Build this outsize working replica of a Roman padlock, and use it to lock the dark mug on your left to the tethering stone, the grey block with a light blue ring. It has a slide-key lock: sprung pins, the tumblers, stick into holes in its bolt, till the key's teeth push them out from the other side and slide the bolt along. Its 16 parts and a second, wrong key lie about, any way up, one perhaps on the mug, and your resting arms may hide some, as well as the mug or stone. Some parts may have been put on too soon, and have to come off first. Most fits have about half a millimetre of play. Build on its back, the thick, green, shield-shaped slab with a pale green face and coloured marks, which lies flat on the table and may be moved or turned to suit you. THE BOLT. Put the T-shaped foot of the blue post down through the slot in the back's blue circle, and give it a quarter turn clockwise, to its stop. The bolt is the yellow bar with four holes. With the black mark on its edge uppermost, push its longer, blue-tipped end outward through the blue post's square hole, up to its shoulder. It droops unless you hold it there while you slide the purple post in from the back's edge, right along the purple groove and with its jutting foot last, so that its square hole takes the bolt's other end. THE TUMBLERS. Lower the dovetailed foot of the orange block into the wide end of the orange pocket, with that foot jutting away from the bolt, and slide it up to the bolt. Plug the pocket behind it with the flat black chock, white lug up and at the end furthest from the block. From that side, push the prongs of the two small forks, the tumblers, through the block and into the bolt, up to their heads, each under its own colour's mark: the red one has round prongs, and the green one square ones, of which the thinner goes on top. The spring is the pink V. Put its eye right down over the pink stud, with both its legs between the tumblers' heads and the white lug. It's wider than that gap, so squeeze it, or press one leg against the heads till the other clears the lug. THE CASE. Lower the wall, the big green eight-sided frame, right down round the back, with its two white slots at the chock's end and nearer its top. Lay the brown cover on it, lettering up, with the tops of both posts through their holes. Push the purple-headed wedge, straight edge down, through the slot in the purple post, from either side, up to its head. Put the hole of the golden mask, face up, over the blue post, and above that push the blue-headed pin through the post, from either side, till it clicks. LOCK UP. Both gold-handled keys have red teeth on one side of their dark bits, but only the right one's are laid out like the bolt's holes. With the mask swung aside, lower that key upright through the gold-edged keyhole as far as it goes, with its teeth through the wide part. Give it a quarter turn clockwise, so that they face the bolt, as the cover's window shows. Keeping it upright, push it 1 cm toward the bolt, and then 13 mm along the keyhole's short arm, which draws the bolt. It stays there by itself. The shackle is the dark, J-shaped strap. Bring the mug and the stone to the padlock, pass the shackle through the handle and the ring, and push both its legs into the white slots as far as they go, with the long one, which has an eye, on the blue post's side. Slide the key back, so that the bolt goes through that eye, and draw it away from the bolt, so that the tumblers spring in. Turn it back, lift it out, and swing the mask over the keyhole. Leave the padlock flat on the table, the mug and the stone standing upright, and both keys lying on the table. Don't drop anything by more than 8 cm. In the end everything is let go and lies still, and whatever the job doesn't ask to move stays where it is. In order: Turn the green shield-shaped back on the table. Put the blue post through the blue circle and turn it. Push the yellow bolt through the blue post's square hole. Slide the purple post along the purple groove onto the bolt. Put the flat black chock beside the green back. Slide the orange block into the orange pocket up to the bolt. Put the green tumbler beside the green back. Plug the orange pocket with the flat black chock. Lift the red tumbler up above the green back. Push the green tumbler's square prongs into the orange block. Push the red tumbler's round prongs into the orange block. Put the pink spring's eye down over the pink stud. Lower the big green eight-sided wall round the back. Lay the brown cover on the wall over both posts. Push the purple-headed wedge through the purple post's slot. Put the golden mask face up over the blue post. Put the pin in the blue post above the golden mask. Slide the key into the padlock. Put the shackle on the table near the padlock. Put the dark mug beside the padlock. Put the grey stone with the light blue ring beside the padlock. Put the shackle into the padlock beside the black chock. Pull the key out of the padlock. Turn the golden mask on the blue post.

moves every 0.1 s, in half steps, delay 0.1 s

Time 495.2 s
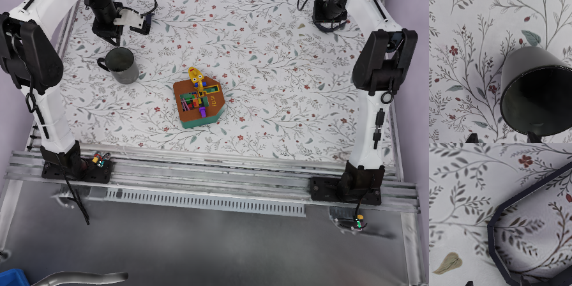C571 R590702436502589546600497502035 L424682396499600500491500400037

R491480523510492507500 L502498502
R493486514506494506500
R494494506
R496498502
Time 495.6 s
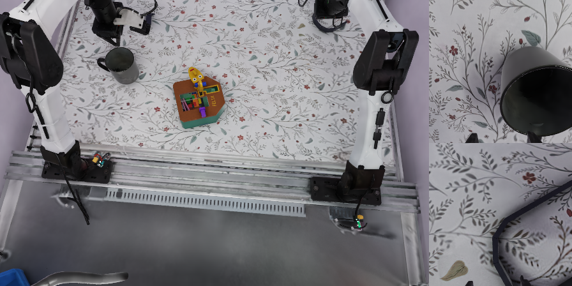C571 R589700439498587550600500505035 L424682396499600500491500400037

hold
hold
hold
R502504498
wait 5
R500512504 L500510500
R500522508500500498500 L500524502
R501532514500498498500 L498536500500498498500
